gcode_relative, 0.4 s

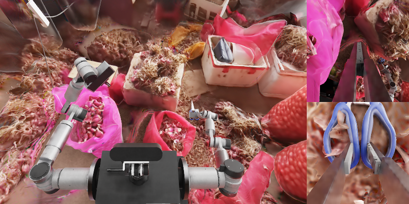R 584 -433 16, 37 -1 -93, -3 -100 0, 21. L 514 200 587, 31 -15 -94, 63 -70 33, 0. Camera -94 -40 1437, 50 -2 -86, -1 -100 2

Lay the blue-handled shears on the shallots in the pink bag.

T1 G91 G1 X0.2 Y1.5 Z18.3 A0.0 B0.0 C-0.5 S0.0
